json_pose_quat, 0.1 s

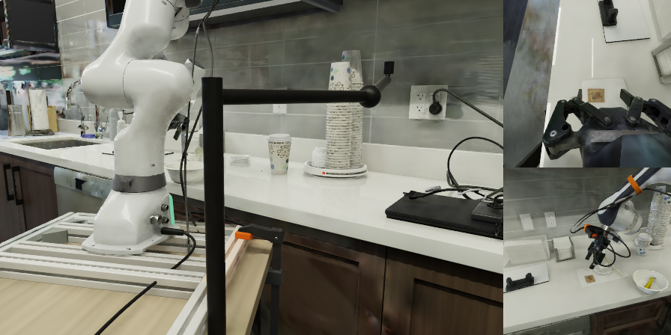R 629 203 106, 23 48 -85, 89 -46 -1, 84. Camera -797 -399 283, 97 17 -19, 18 -98 0
{"arm": {"position": [0.629, 0.203, 0.106], "rotation": [0.148, -0.821, -0.500, -0.233], "gripper": 0.084}}

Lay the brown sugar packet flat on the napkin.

{"done": true}
